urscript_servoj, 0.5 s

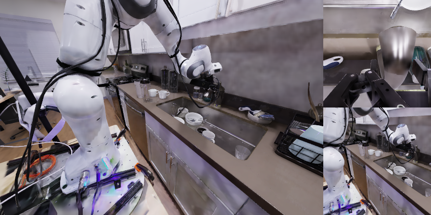R joints 4 24 -7 -112 15 171 -13, 755 -46 170, 57 -1 -82, 3 100 0, 58. Camera 29 -416 412, 53 72 -45, 80 -60 -1
servoj([0.0752, 0.4151, -0.1247, -1.9520, 0.2666, 2.9854, -0.2289])
rq_move(88)

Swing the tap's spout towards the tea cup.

servoj([-0.2102, 0.4275, 0.1125, -1.9054, 0.3785, 2.9236, -0.5638])
